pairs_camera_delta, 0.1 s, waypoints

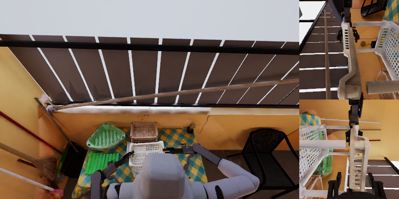R 108 389 942, -100 2 -3, 1 -70 -72, 60. L -124 398 921, 79 -43 44, -3 69 73, 35. Camera 1280, 2 -68 -73

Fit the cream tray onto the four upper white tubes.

R: position x=-21 y=-1 z=-4 rotation rx=+0.2 ry=-0.4 rz=-0.2 grip=-49 | L: position x=-1 y=+1 z=+0 rotation rx=+0.0 ry=-0.1 rz=+0.0 grip=-35
